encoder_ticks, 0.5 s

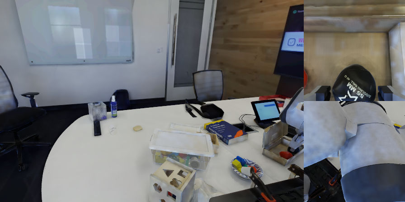R joints -43 71 -7 -82 29 152 -41, 443 -505 46, 12 4 -99, 27 -96 -1, 59. Camera -147 603 660, 89 -28 -35, -29 -96 2
1563,2850,1969,1120,2377,3776,1581,59

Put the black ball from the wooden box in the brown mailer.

1556,2851,1973,1123,2382,3784,1576,58
